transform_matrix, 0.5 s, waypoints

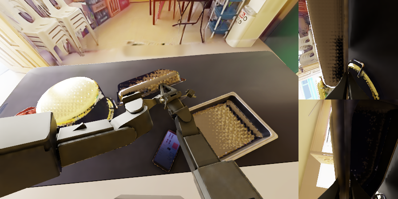R 654 -73 164, 89 44 12, 13 1 -99, 11. L 580 53 160, 75 28 -60, -55 -26 -80, 2. Camera 322 -28 564, 55 3 -84, 0 -100 -3
right matrix: 0.441 0.134 0.888 0.654 -0.896 0.011 0.443 -0.073 0.049 -0.991 0.125 0.164; gripper: 0.011
left matrix: 0.379 -0.546 0.747 0.580 -0.924 -0.265 0.276 0.053 0.047 -0.795 -0.605 0.160; gripper: 0.002

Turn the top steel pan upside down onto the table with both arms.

right matrix: 0.404 0.123 0.907 0.654 -0.915 0.052 0.400 -0.080 0.002 -0.991 0.133 0.151; gripper: 0.000
left matrix: 0.355 -0.556 0.751 0.586 -0.935 -0.221 0.278 0.055 0.011 -0.801 -0.598 0.158; gripper: 0.000
